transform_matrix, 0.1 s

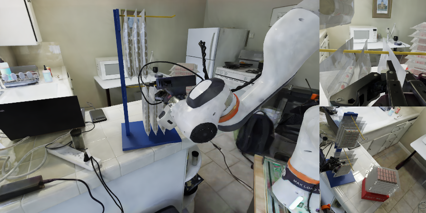R 573 83 244, 71 -70 0, -70 -71 1, 5. Camera 264 652 466, 46 -78 -42, -86 -51 0
matrix: 0.008 -0.704 0.710 0.573 0.004 -0.710 -0.704 0.083 1.000 0.008 -0.003 0.244; gripper: 0.005

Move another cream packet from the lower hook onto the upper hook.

matrix: 0.003 -0.711 0.703 0.524 -0.001 -0.703 -0.711 0.038 1.000 0.002 -0.003 0.245; gripper: 0.000
